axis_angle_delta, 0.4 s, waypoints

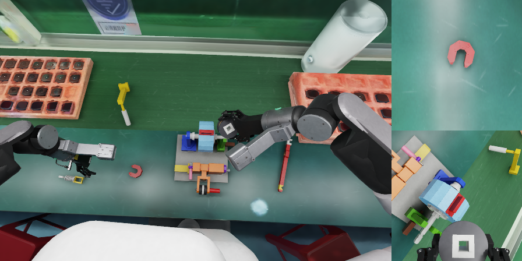R 351 -120 278, 21 54 -82, 66 53 52, 58. L 265 339 101, -3 -9 -100, -100 2 3, 70. Camera 142 -32 841, 33 1 -94, 4 -100 0

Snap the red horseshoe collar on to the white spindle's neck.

right position: 0.0 0.0 0.0; rotation: -0.14 -0.44 -0.89 0.1; gripper: 4.2
left position: -0.8 -10.7 -5.2; rotation: 0.38 -0.14 -0.92 16.2; gripper: 7.0
